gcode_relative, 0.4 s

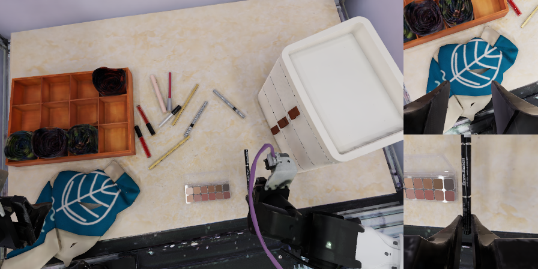R 137 -119 87, 57 19 -80, -7 -96 -28, 10. L 198 327 257, 66 -24 -71, -34 -94 -1, 49. Camera 157 6 764, 23 -4 -97, -16 -99 0

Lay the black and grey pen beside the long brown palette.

T1 G91 G1 X-12.5 Y4.8 Z-51.9 A-11.4 B6.2 C5.6 S0.0
T2 G91 G1 X0.0 Y0.0 Z0.0 A0.0 B0.0 C0.0 S49.8
